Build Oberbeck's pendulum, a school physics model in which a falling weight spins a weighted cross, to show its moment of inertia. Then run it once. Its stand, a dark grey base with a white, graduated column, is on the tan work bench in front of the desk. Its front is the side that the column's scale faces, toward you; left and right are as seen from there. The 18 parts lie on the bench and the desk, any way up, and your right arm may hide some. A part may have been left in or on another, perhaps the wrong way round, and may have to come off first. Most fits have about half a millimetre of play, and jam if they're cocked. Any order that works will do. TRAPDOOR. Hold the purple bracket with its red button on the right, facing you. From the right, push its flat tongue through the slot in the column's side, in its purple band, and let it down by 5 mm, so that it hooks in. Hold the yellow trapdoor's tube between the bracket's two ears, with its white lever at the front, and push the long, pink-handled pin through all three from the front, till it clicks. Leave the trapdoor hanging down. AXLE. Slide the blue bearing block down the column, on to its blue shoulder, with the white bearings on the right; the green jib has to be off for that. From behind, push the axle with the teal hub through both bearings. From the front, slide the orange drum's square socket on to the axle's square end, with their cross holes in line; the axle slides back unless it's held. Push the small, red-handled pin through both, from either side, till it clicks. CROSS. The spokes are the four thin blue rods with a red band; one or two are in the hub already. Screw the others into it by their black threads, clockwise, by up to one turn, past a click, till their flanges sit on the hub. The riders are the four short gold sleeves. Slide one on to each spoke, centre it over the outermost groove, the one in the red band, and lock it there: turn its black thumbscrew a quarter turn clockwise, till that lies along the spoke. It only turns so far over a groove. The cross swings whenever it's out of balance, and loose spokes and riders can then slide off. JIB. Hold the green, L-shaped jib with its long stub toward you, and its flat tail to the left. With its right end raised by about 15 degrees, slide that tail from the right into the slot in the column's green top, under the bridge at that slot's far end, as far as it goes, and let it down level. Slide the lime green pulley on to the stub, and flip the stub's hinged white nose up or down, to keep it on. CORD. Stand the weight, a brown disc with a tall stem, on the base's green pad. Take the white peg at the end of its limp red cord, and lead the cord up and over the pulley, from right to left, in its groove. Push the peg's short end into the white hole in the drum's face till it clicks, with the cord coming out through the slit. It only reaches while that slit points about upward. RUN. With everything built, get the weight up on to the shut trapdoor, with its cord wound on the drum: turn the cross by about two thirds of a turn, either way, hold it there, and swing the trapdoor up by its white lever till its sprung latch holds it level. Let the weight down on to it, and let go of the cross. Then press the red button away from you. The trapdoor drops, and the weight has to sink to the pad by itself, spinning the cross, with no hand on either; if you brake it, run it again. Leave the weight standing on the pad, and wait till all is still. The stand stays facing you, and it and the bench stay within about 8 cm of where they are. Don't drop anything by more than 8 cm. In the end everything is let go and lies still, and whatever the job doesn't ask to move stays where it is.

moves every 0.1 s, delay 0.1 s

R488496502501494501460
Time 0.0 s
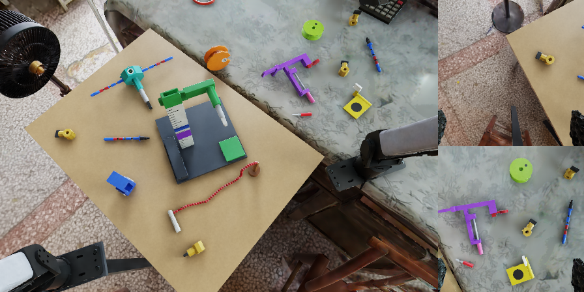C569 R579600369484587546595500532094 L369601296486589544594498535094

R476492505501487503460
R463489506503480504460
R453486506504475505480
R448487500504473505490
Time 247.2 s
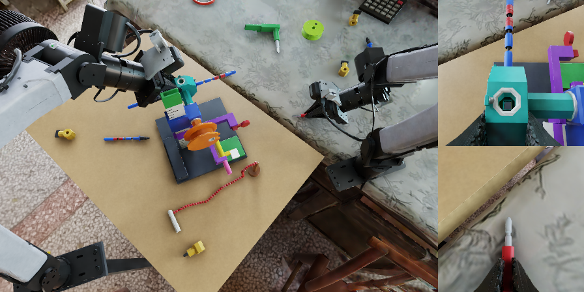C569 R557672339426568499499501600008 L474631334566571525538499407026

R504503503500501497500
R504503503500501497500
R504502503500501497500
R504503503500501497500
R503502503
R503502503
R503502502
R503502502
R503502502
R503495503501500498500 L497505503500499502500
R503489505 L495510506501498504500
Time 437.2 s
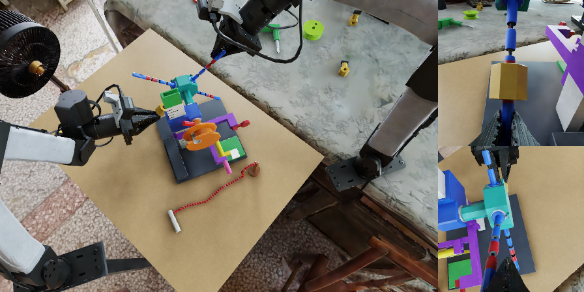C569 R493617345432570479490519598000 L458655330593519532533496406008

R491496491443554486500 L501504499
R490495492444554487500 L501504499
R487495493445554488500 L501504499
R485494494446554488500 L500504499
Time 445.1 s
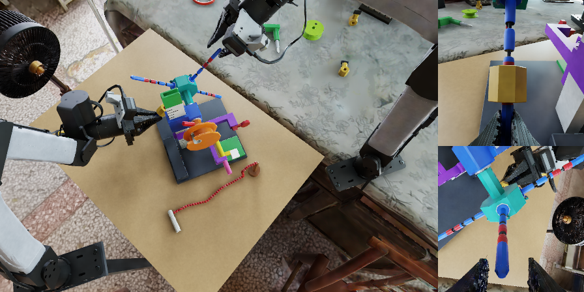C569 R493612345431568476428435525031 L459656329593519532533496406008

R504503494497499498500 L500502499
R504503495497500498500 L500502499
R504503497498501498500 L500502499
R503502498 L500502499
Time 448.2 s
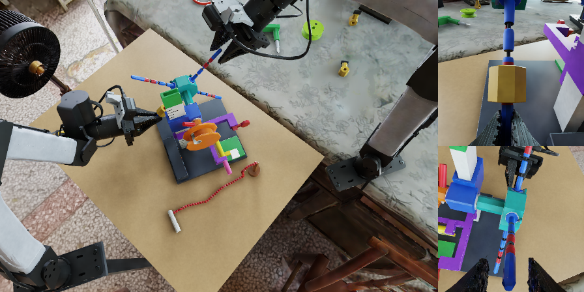C569 R495613342432568473454489588031 L459656329593519531532496405008

R498498504484519494500
R498498504484519494500
R498498505484519494500
R498498505484519494500
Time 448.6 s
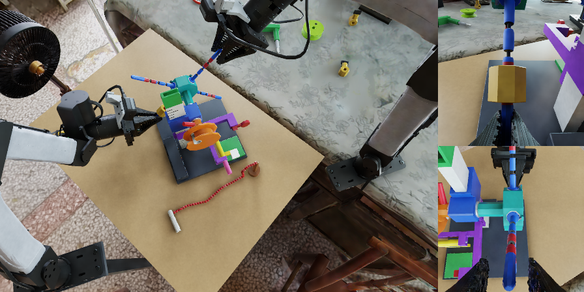C569 R495613342432568473471508595031 L459656329593519531532496405008

R498498505484519494500
R498498505484519494500
R498498505484519494500
R498498505484519494500
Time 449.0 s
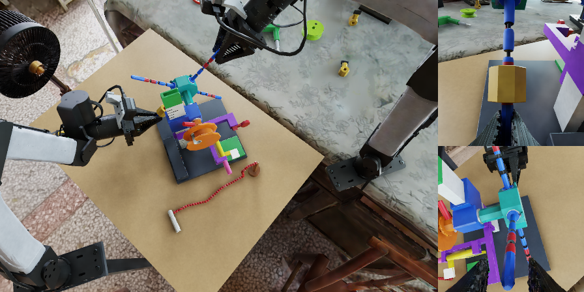C569 R495613342432568474490526596031 L459656329593519531532496405008

R497497505485519494500
R497497505485519494500
R497497505490514496469
R497497506495509498469
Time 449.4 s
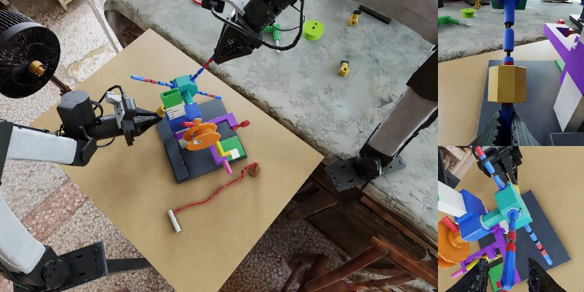C569 R495613342432568474506541591022 L459656329593519531532496405008

R497497506499505499488
R497496504500502501494
R497496504501501501494
R497496504502500501494
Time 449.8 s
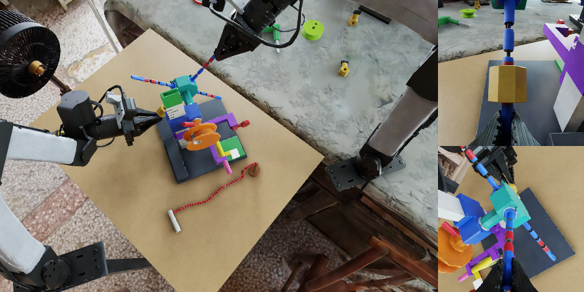C569 R495614342432569475513544589007 L459656329593519531532496405008

R497496504
R497496504
R497496504
R497496504
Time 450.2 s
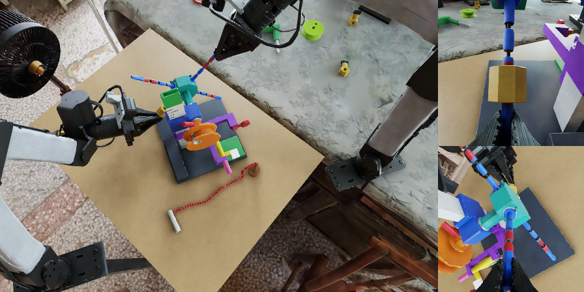C569 R495614342432570476513544589007 L459656329593519531532496405008

R497496504
R497497504
R498497504
R498497503
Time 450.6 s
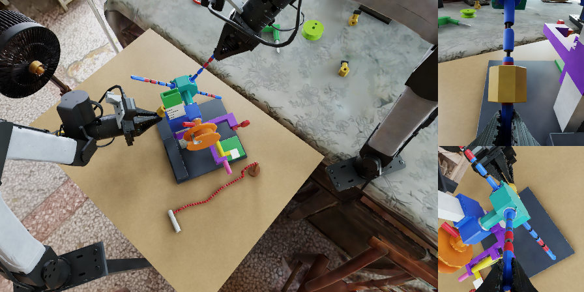C569 R495614342433570476513544589007 L459656329593519531532496405008

R497497503
R497497502
R497497502
R497497501
R497498501
R498497501
R498498501
R498498501
R498498501
R498498501
R498498501
R498498501
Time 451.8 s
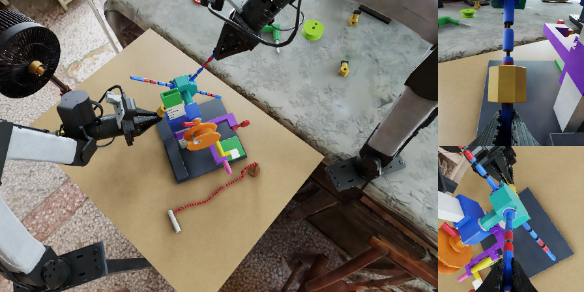C569 R494613343433570476512543590007 L459656329593519531532496405008

R498498501
R498498500
R498498500
R499498501
R499499501
hold
R497500500
R496501499485515496494
R496502499471530491494
R495504500458543487494
R495505501451550484494
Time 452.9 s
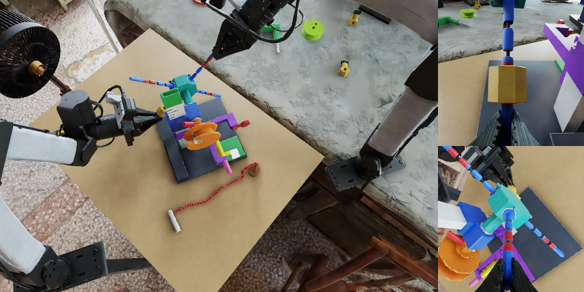C569 R494613343432570476531557576007 L459656329593519531532496405008

R495507500448553483494
R494508500446555482494
R494509500446555482494
R494511499445556481494
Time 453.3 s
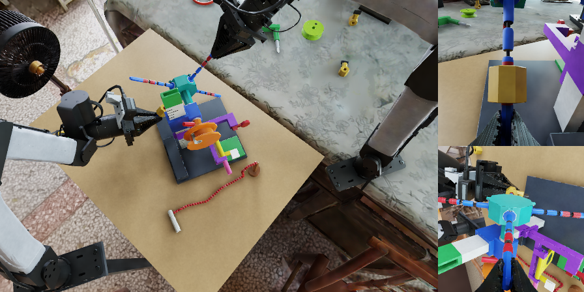C569 R493613343432570478567571520007 L459656329593519531532495405008

R494512498443557481494
R493513497441558481494
R500500500500500500494
R500500500500500500494
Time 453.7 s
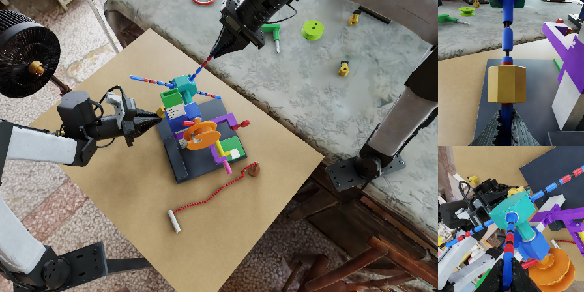C569 R493613343432571479573559465007 L459656329593520530532495405008

R500500500504496501494
hold
hold
R500501500499501499514
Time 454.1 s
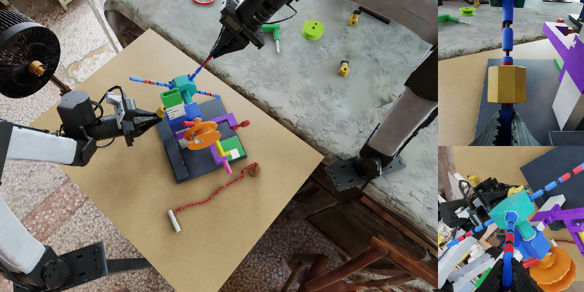C569 R493613343432570479573562471007 L459656329593520531532495405008

R500501501499501499512
R501501501513487503509
R505509499527474505500
R505509498539462508500
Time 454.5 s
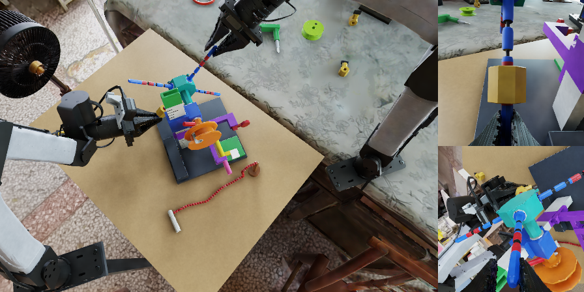C569 R491611343430568479571568483019 L459656329593520531532495405008

R505510499546455510500
R506510499549452511500
R506509499551450512500 L501498501
R506510499552449512500 L501498501
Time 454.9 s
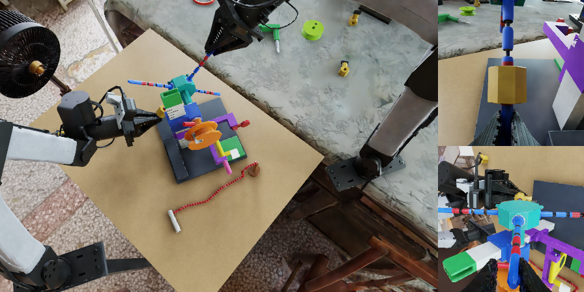C569 R491611343429567479555572543019 L459656329593520531532494406008

R506510498553449512500 L500498501
R506510498553448512500 L500498501
R507511497552449511500
R509513495551449510500
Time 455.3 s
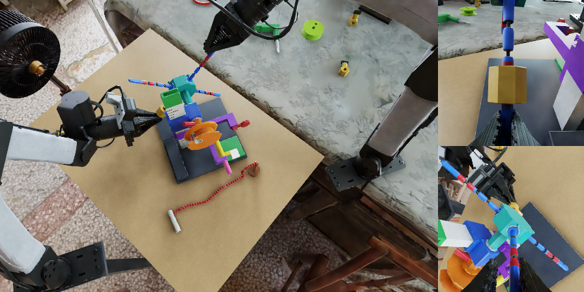C569 R490609345427565479510540591019 L459656329593520531533495406008

R510514494551449509500
R512515494534463511500
R513516494516477512500
R514517492501486513500
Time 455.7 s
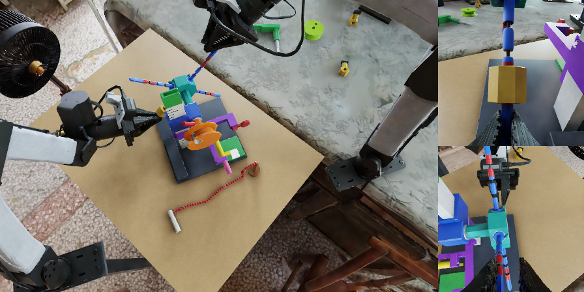C569 R489609345424561477469498595019 L459656329593519531533495406008

R514516493493491514500
R511514493493495509500
R510515494494497502500
R510517494495499497495
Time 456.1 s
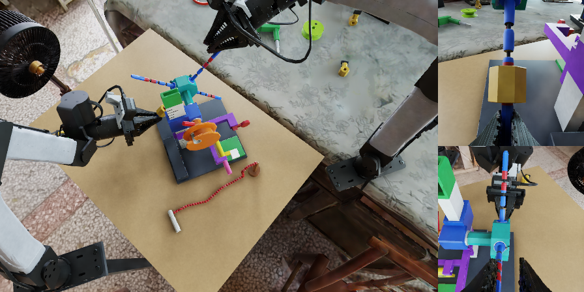C569 R490608345417546470463494593019 L459656329593519531533496406008

R511519494495500494495
R512521493494500493495
R513522492494500492495
R512519492494500492495
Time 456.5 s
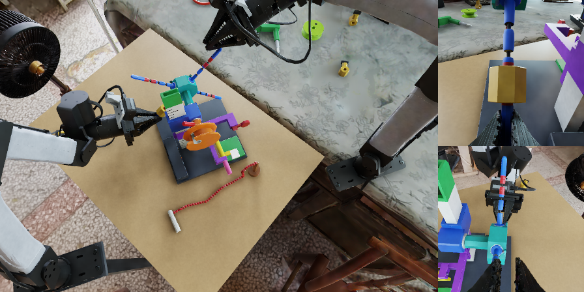C569 R490608345416545469462493592012 L459656329593519531533496406008

R510518494495501492495
R509517495495502492495
R507516497496502493500
R506515499496502493500
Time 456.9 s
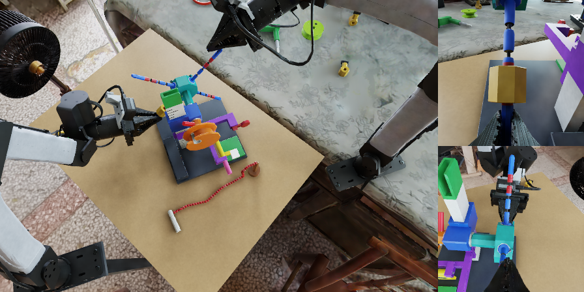C569 R491609343417545467461495592000 L459656329593519531533496406008

R505514500497502493500
R504514500497502494500
R503512500497502494500
R502512500497502495500
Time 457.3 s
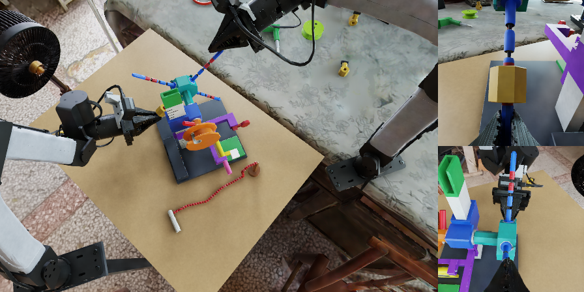C569 R492609343417545467461496592000 L459656329593519532533496406008

R502511500497502495500
R502511500497501495500
R502511500497501495500
R502511500498501495500
R502511500498502495500 L500502500
R502511500498502495500
R502511500497502495526 L500502500
R502511500497502495526 L500502500
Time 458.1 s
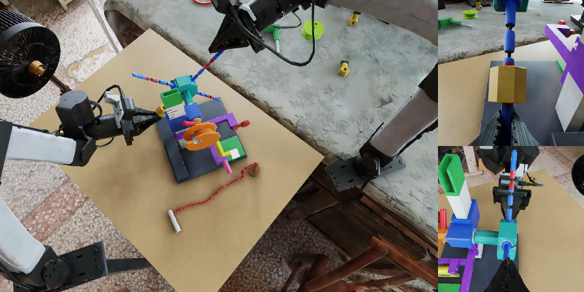C569 R492610343417546467461496592009 L459655329593519532533497406008

R501510500498502495516 L500502500
R496498503 L500502500
R492491504502499504500
R492490503502499505500 L500502500
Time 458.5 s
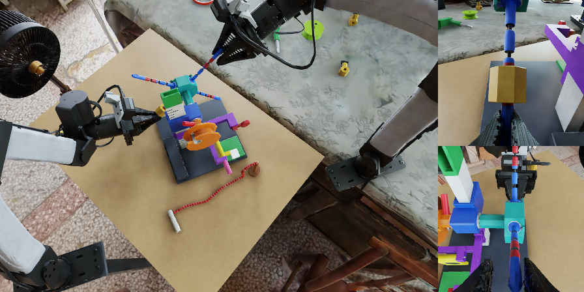C569 R494615342421552468464503593025 L459655329593519532533497406008

R492490503502499505500
R493487503502499506500 L500502500
R494487503502499505500
R495490501501499504500
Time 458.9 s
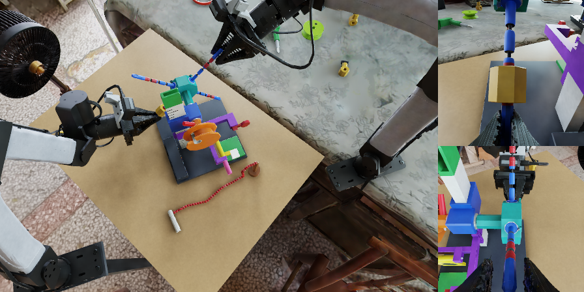C569 R493614343420551468464501593025 L459655329593519531533496406008

R497494499500499503500
R499498498
hold
R501501498
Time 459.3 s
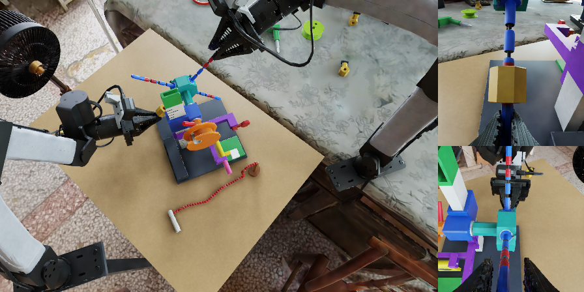C569 R492612344419549469464499593025 L459656329593519531533496406008

R501502499
R501502499
R501502499
R501502499
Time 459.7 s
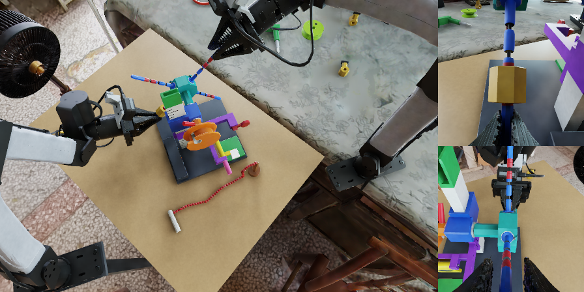C569 R492612343419549468463500593025 L459656329593519531532495406008

R501502499
R501502499
R501502499
R501502500
R501502500
R501502499
R501502499
R501502499
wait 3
R502502500499500500500
R503503501498501501500
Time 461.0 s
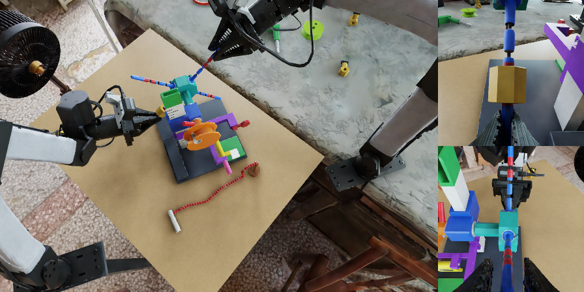C569 R493613343419549468463500593025 L459656329593519531532495406008

R503502500
R501499501
R500493502501500503500
R500492502502500503500
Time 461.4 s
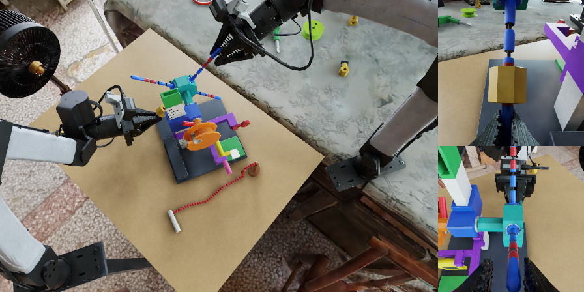C569 R493615343420549466463504593025 L459656329593519531532495406008

R500492502502500503500
R500492502502500503500
R500492502501500503495
R500493501501500502495
R500494500501500501495
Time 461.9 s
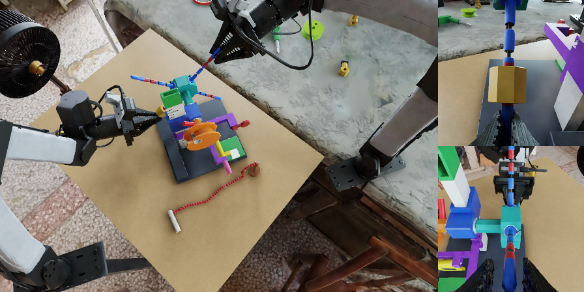C569 R493615343419548467464503593021 L459656329593519531532495406008

R500495499501500501495
R500495499501500501495
R500495499501500501495
R500496500501500501495
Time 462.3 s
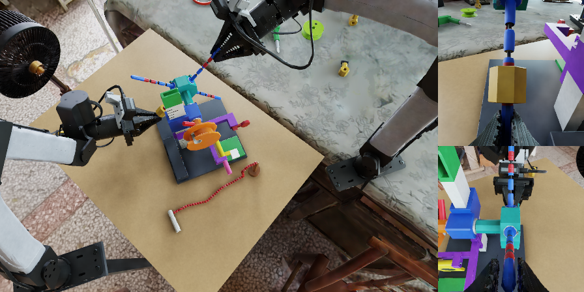C569 R493614343419548467464502593015 L459656329593519531532495406008

R500497500501500500495
R500499500500500500495
R500499500500500500495
R500499500500500500495
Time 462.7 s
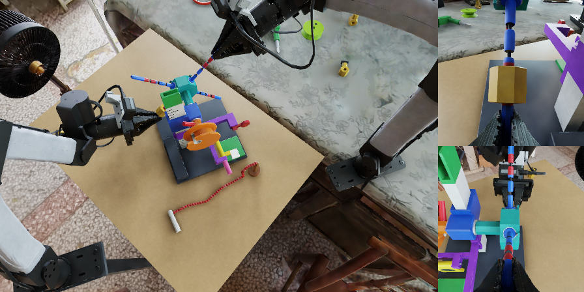C569 R493614343418548467464502593007 L459656329593519531532495406008

R500499500500500500495
R500499500500500500495
R500499500500500500508
hold
hold
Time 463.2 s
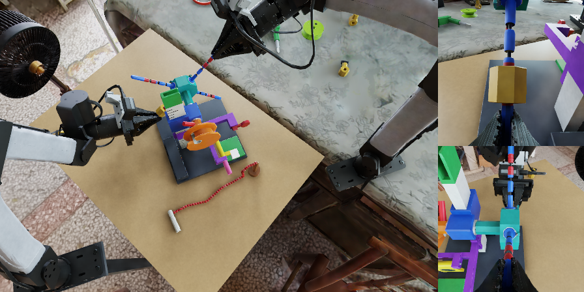C569 R493614343418548467464502593007 L459656329593519531532495406008

hold
hold
L501501499500501501514
L501501498500501501514
L499506492497502500508
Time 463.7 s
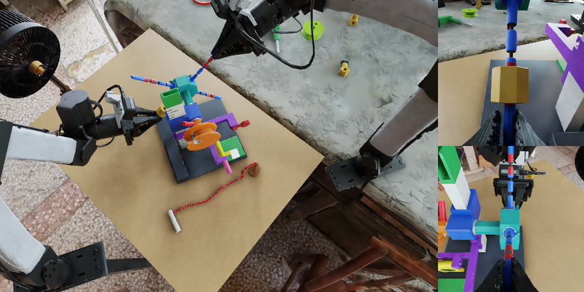C569 R493614343418548467464502593007 L459656330593519532533496406021

L497511485494504500500
L492510482494504500500
L488509477494506500500
L478502478495506500500
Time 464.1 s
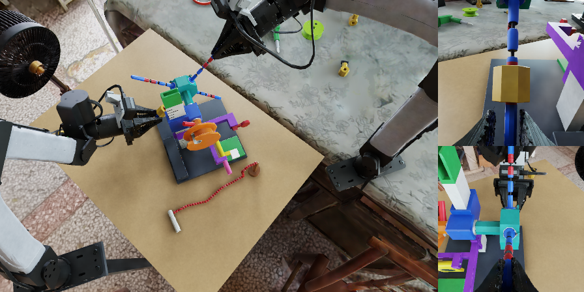C569 R493614343418548467464502593007 L458657329593520531533495406021

L471493480498505499500
L468490482499504499534
L468492481499504500534
L466501485496502503517
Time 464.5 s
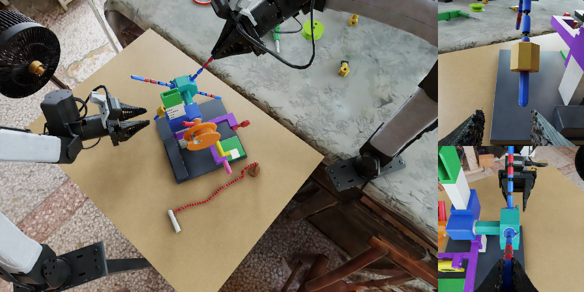C569 R493614343418548467464502593007 L447655330591522534536496407054

L464506489495499505500
L470504492496499504500
L469500495498498505500
L467498498499498505500
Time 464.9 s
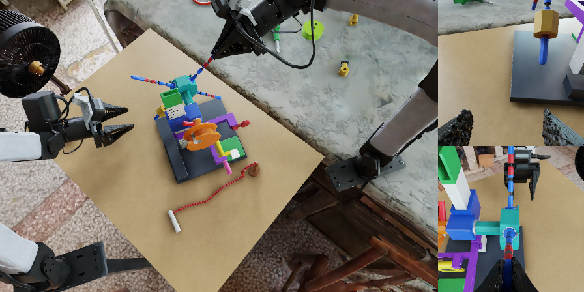C569 R493614343418548467464502593007 L436659330588529538541495409054

L466496499499497506500
L464501499497496506500
L463505496495496507500
L472506494495497505500
